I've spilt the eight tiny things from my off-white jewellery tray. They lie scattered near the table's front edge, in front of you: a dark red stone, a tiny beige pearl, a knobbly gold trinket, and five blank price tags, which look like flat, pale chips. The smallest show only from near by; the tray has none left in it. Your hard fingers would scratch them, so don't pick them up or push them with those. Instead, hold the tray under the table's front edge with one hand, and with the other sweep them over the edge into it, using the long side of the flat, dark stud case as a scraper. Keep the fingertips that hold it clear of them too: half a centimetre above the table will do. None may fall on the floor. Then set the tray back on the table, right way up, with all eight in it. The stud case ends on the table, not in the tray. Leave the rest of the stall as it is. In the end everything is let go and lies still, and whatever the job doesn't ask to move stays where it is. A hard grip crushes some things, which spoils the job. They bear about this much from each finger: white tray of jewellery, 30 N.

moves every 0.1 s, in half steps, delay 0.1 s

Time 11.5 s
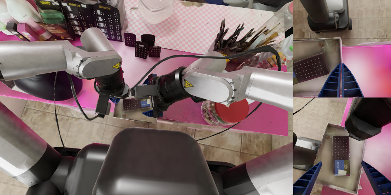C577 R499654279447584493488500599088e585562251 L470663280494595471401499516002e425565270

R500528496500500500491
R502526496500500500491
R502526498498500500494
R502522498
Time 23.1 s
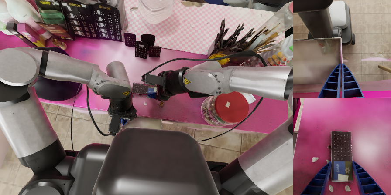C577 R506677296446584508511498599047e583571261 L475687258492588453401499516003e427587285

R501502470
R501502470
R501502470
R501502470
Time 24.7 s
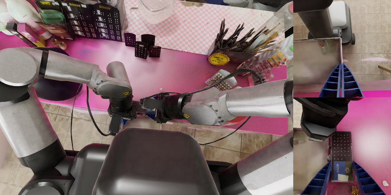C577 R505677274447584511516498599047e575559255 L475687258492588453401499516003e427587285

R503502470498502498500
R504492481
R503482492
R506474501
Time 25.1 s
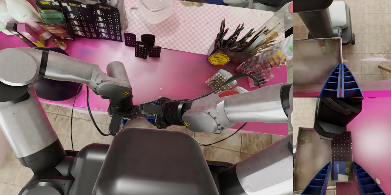C577 R505676270448585510517499599047e573557253 L475687258492588453401499516003e427587285

R510470503
R517470504
R521470506
R513480505
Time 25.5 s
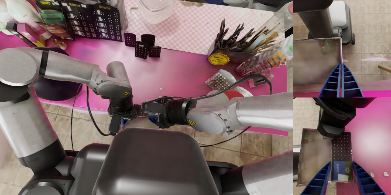C577 R508671270448585510517499599047e578555248 L475687258492588453401499516003e427587285

R502492504
hold
hold
hold
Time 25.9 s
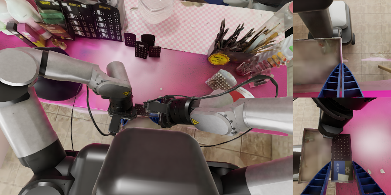C577 R509669271448585510517499599047e581555245 L475687258492588453401499516003e427587285

R515496529502500500490
R528494553
R522494552
R523494552
R530494559
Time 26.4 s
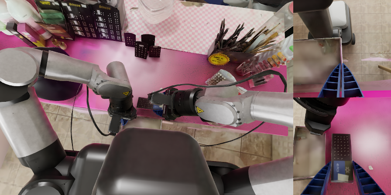C577 R513668279448585510516498599047e587558245 L475687258492588453401499516003e427587285

R523494552
R527496547500506502490
R536498553498508500490
R529496547498508500490
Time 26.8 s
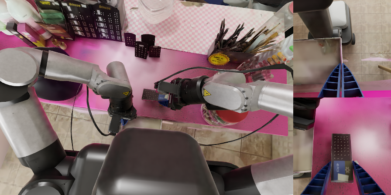C577 R519668289448585511518498598047e592563246 L475687258492588453401499516003e427587285

R531498543500508498490
R535500545500510498490
R535500543500510498490
R521502524500506500490
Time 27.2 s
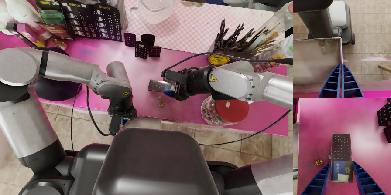C577 R526667298450586514523498597047e594565247 L475687258492588453401499516003e427587285

R516500518500504500490
R518500520498506500490
R518500522500506500490
R514500517
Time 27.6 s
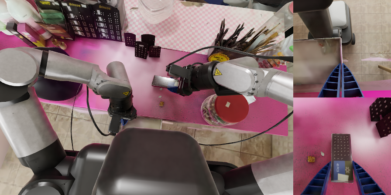C577 R530668302451586515527498596047e594567247 L475687258492588453401499516003e427587285

R511500513500504500490
R509500511
R509500509
R509500509498502500490
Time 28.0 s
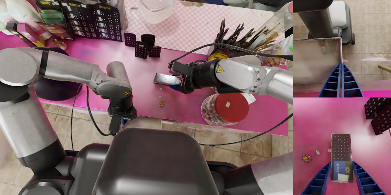C577 R532668305452586516529498596047e595567247 L475687258492588453401499516003e427587285

R507500509
R505500510500504498490
R505500506
R502498504
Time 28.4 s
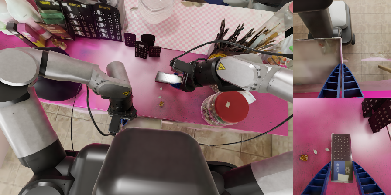C577 R533668306452586517531498595047e595568248 L475687258492588453401499516003e427587285

hold
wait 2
R502510502498500496490 L508500499
R502520500497500492490 L516500498
R502524498497500490490 L522500498
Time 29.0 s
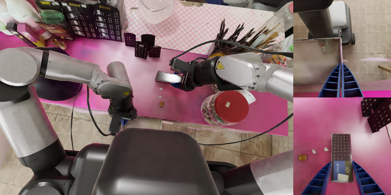C577 R533669307454587517531498595047e593567249 L475687257492588453401499516003e428587285

R502524498497500492490 L524500498
R500522500 L524500498
R502522500 L524498498e507516507
R502522498 L524498500e507518507
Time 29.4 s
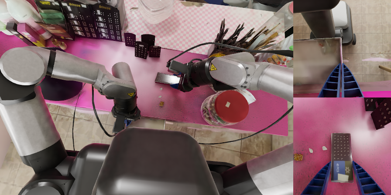C577 R533673307458589516531498595047e590567252 L479687257491588453401499516003e431588286

R502522498 L524500498
R500520496 L522500498
R500518496 L522500496
R497510486 L514500499
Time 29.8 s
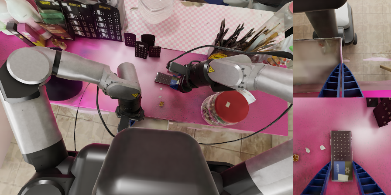C577 R534676307458589516531498595047e590568253 L483687256492588453401499516003e433590287

R494506477 L508500499
R493502469 L504498500e490514503
R493502469 L504498500e488516503
R493502469
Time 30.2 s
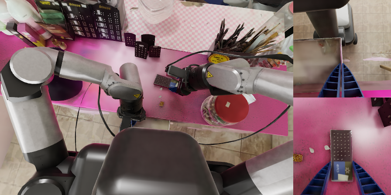C577 R532677303458589516531498595047e589566252 L484687256492588453401499516003e434591287

R493502469
R493502469
R493502469
R493502469
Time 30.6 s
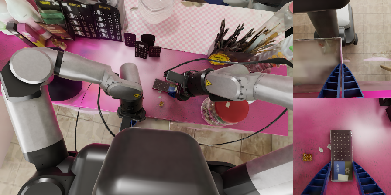C577 R531677298458589516531498595047e589564251 L484687256492588453401499516003e433592288

R491502471 Le490516503
R491502471 Le490518503
R493502469
R493502469
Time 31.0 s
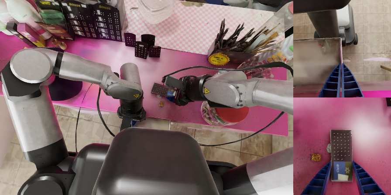C577 R529677292458589516531498595047e587562249 L484687256492588453401499516003e432594288

R493502469
R493502471
R493502471
R493502469
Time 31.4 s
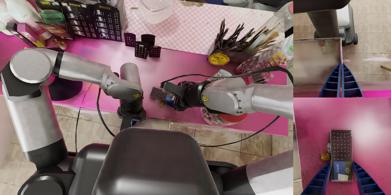C577 R528677288458589516531498595047e585560248 L484687256492588453401499516003e432594288

R493502469 Le492514503
R493502469 Le492514503
R493502469
R493502469498496498490
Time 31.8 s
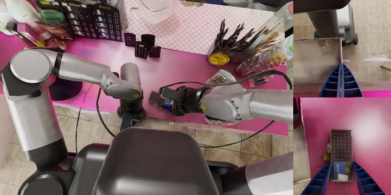C577 R526677283458589516531498595047e583557247 L484687256492588453401499516003e431596288

R493502469
R491502469498494500490
R491502469498494500490
R491502469500492500490
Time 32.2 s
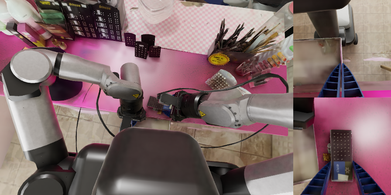C577 R524677277457589514528498596047e581555246 L484687256492588453401499516003e431596288

R493502469500490498490
R493502469498490498490
R491502469498490500490
R489502469498490500490
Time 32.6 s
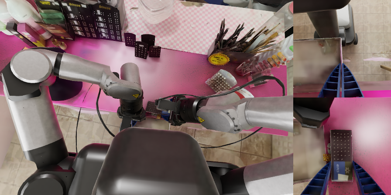C577 R522677273457589512522497597047e580554246 L484687256492588453401499516003e431596288

R491502471498492500490
R494502477498494500490
R496494484
R499488488
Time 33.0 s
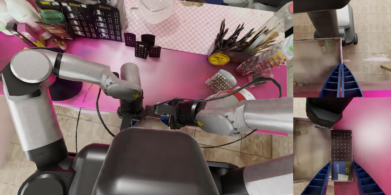C577 R521677269456590509517498598047e579554246 L484687256492588453401499516003e431596288

R498484496 Le494510501
R498490498 Le494510501
R498490498
R500488498
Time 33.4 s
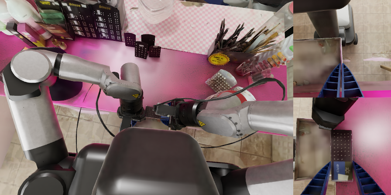C577 R521675268456590509517499599047e581554243 L484687256492588453401499516003e431597288

R500488500
R502490500
R502490500
R500490500
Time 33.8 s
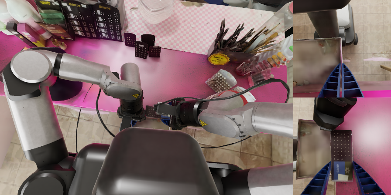C577 R521673269456590509517498599047e583553241 L484687256492588453401499516003e431597288

R500492502
R502492504
R502490504
R502490504
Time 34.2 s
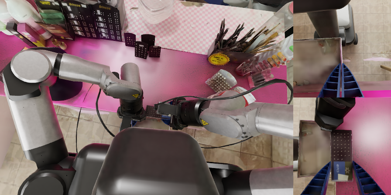C577 R522671268457590508517499599047e584553239 L484687256492588453401499516003e431597288

R501488506
R501488508
R501488508
R499490508
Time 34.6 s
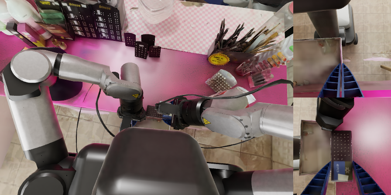C577 R523669269457590508517499599047e586553237 L484687256492588453401499516003e431597288

R499494506
R497496506
R496498504
R496498504
R496498504
R498498504
R498498504
hold
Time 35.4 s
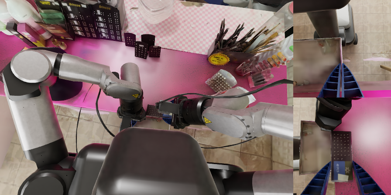C577 R523669270456590509517499599047e586553236 L484687256492588453401499516003e431597288

hold
hold
hold
R505500510 L495500492
R508500521 L490500485
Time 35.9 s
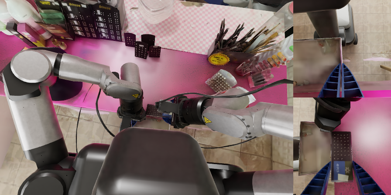C577 R523668271456589509517498598047e587554237 L484687256492588453401499515003e430597288

R508502521 L488500485
R510502519 L489500487
R512502521 L488500485
R510502519 L488498485498500500498
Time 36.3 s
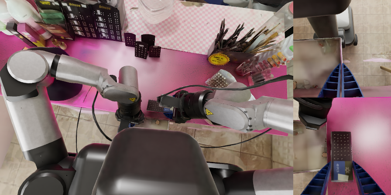C577 R524668275456589510517498598047e588555238 L482687253492588453401499515003e429597288

R510504517 L488498485
R510504519 L486498483
R510502519 L488500485
R508502517 L487490493
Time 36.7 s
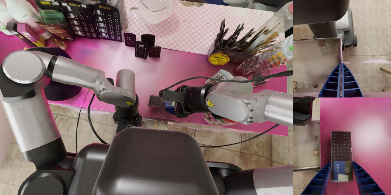C577 R526668281456589510517498598047e590558240 L480687249492587452401499515003e426596287

R508502515 L484480500
R510504517 L482474502
R507504511 L488482501
R507502509 L488482501498500500498
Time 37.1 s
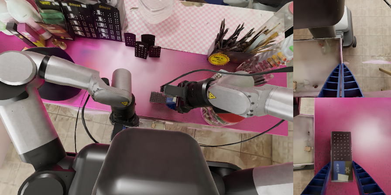C577 R527668284456589510517498598047e591559241 L477684249492587452401499515003e423594286

R509502511 L486476501
R510502515 L484472504
R507504511 L486478503
R507504511 L486478503
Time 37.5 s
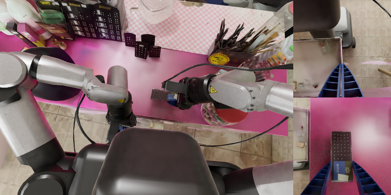C577 R528668288456589510518498598047e591560243 L475679249492587451401499515003e420592284

R507504513 L486476503
R508502515 L484474504
R507502511 L486478503
R509504511 L488478503
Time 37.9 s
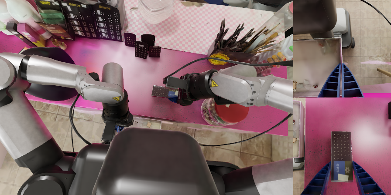C577 R529668291456589510518498598047e592562244 L472675250492587451401499515003e416589282

R509504513 L486476501e492472485
R508504515 L484476502498502500498e492468483
R507504511 L486478503
R507504509 L488480505
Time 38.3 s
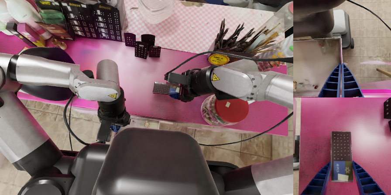C577 R531668295456589510518498598047e592563246 L469670250492586450401500516003e414585279

R507502507 L491482509
R505502508 L491484509504500500498
R505504506 L493486507e494476484
R505504506 L492486505e499476486
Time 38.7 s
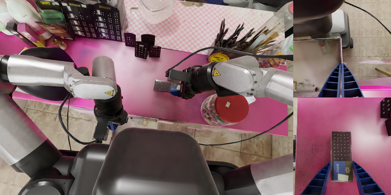C577 R532668298456589510518498598047e592564247 L467667251492587451401499515003e412583277

R504504504 L493488507
R504504502 L492490505
R504504498 L495492507
R502502496 L497492506502500500498
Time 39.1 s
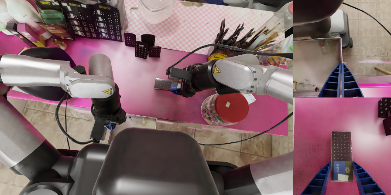C577 R532668299456589510518498598047e592565248 L466665252492587451401499516003e412580276

R501502494 L497492508e501478488
R501502494 L495492507e503476486
R502502496 L495492509504500500498
R500502496 L497492508
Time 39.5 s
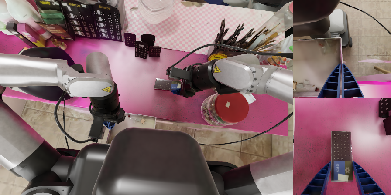C577 R532668299456589509518498598047e592565248 L465664253492587452401499516003e412578274

L497492506
L497492506502500500498
L497492506
L497492506504500500498e501480488
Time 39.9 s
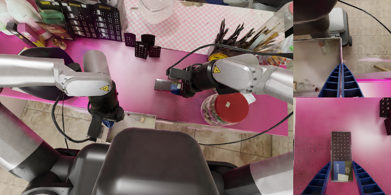C577 R532669299456589509517499598047e592565248 L465662254492588453401500516003e411576273

L497492506e505478487
L496494504
hold
hold
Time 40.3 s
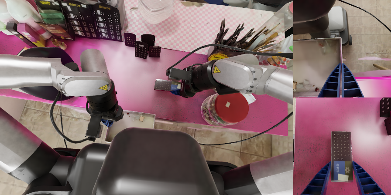C577 R532669299456589509517499598047e592565248 L464661255492589455401499516003e411574271

hold
L500502518502500500498e502500502
L501510564506498495498e505504506
L492522615513498493498e507506509
L471528648518498496498e507508511
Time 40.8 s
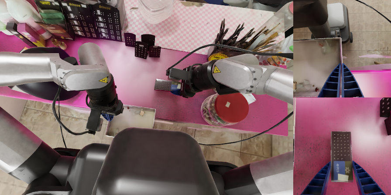C577 R532669299456589509517499598047e592565248 L464663265495590458401502516003e411574272

L451528652518498500498e509510513
L441522631517498504498e507508511
L454514583513498505498e505506506
L479506532e502502502
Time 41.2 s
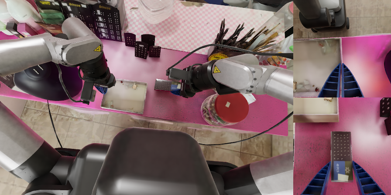C577 R532669299456589509517499598047e592565248 L455667292496595469401500516003e413576274

L497502506
hold
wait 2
R500510500 L502506500
R500520500 L500510500
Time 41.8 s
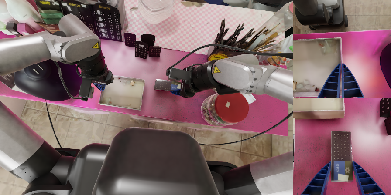C577 R532669299456589509517498598047e592565248 L454668295495596471401500515003e413576274

R502526498 L498514498
R502528498 L498516498
R500526498 L500516498e514494503
R500522498 L500514498e514492503
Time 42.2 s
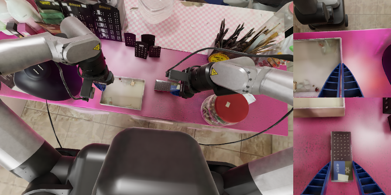C577 R533674299456589509518498598047e591566250 L454671295496596471401500515003e413577274

R500518498 L498512498
R500518498 L498512498
R500510498500498500522 L498508496498500500524
R500504498500498500522 L500504496498500500524
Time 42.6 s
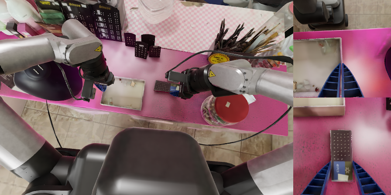C577 R533677299456589509517498598050e591568252 L454673295495596471401500515006e415576275

R498500498500500500515 L500502498500500500517
hold
hold
hold
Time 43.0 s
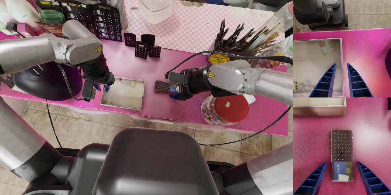C577 R532677299456589509517498599068e591568252 L454673295495595471401500515026e415576275

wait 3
R500488500 L500488500
R500476500 L500476500
R500470502 L500468500
R500478500 L502476502e511480493
R500478502 L502476502e513478493
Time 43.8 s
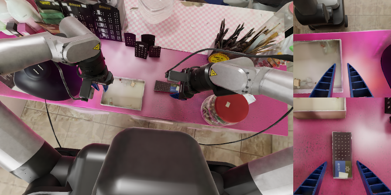C577 R532672299456590509517498599068e591566249 L454668294496595470401500515026e414574273

R502474500 L500474502
R500470502 L500470502
R500476504 L500478502
R500476504 L502476502
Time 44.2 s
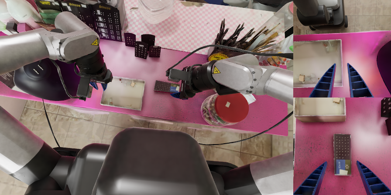C577 R532668298456590509516498599068e592564247 L453664294495595471401499515026e416571271

R500472502 L502472500e513480491
R500468504 L502468502e515478488
R500476504 L500478504
R500488504 L500490502
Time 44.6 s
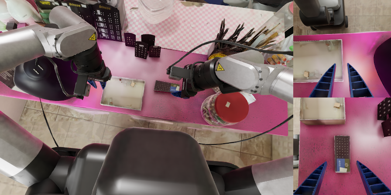C577 R533663298457590509516498599068e592563245 L453658295496596471401500515026e416568269

R500496502
hold
hold
hold
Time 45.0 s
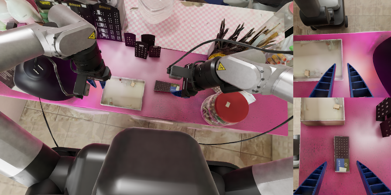C577 R533662298456590509517498599068e593563244 L453658295495596471401500515026e417568269

hold
hold
hold
hold
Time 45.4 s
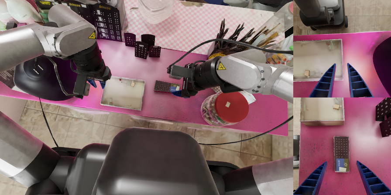C577 R533662298456589509517498599068e593563244 L453658295495596471401500515026e417568269

hold
hold
hold
hold
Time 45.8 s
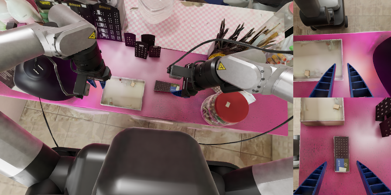C577 R533662299456589509517498599068e593563244 L453658295495596471401500515026e417568269

hold
